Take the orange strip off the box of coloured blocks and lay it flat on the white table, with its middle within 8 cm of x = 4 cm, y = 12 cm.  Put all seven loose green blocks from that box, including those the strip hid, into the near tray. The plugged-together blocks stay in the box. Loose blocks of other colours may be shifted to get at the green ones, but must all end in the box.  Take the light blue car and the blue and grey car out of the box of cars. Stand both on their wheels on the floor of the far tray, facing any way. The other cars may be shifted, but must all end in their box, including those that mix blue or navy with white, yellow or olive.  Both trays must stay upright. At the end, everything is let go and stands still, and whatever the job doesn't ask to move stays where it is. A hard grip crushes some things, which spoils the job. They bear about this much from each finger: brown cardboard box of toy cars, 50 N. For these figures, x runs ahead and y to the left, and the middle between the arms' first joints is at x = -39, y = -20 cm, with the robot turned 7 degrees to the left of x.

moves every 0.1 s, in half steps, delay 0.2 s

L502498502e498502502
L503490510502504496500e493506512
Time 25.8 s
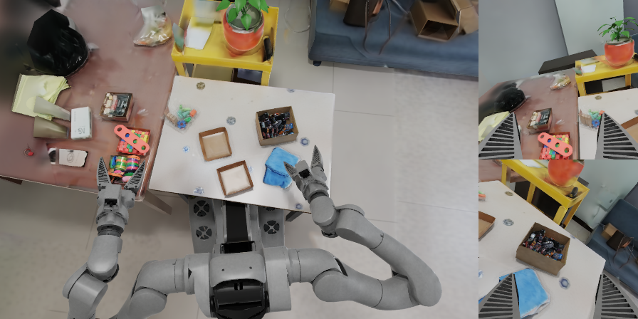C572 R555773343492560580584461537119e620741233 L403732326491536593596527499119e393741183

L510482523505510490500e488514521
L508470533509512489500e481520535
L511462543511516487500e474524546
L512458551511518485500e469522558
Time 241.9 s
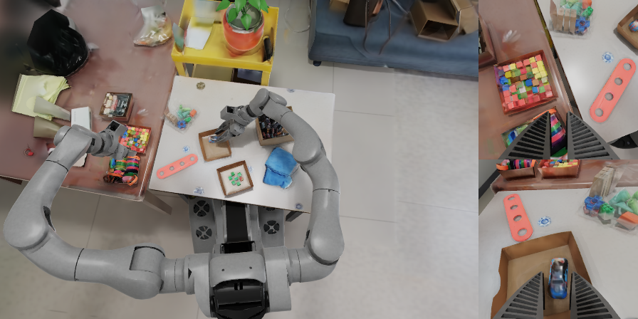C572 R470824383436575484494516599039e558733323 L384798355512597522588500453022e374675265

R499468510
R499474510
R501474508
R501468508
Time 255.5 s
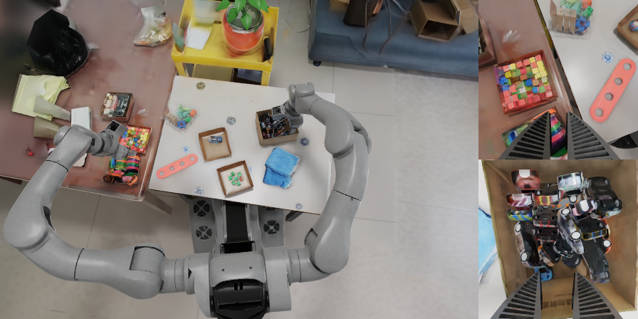C572 R556823394503600503489497599047e579697322 L384798355512597522588500453022e374675265

R500504498492496497500
R498504500494498498500
R498504498494496500500
R500502494492496499500
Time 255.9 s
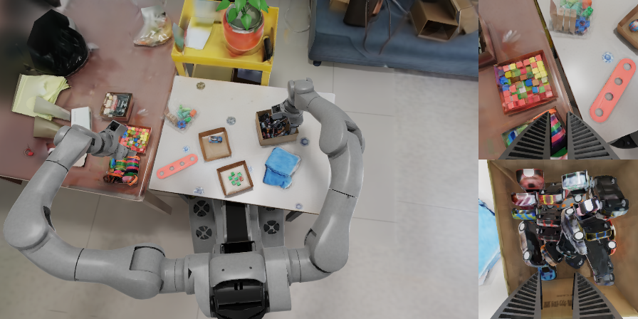C572 R556823393504600498488503599047e576700323 L384798355512597522588500453022e374675265

R500502496492496499500
hold
R504502500
R506496502
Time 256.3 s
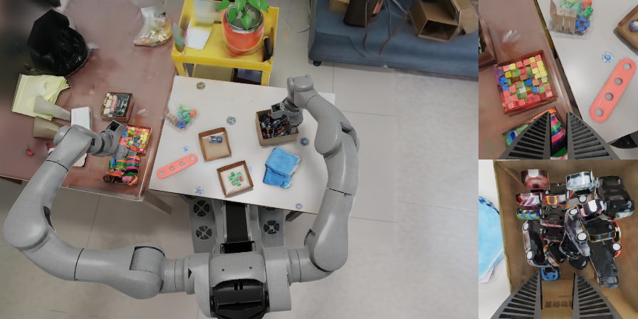C572 R556823392504600493486507599047e575703324 L384798355512597522588500453022e374675265

R506496502
R506498502
R504498502
R504498504
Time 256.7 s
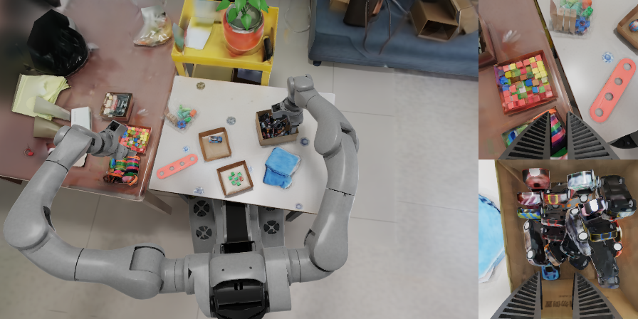C572 R557823392504600493486508599047e575703324 L384798355512597522588500453022e374675265

R504498504
R504498504
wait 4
R500504498496498498500
R500508494492496497500
R494512494492496499500
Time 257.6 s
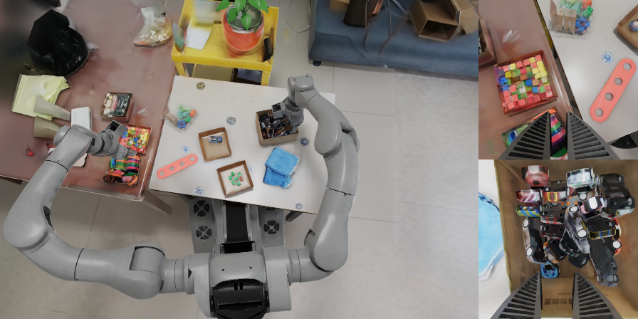C572 R558823393505600492485508599047e574704324 L384798355512597522588500453022e374675265

R496512496494498500500
R496514496494498500500
R496514494494498500500
R496514494
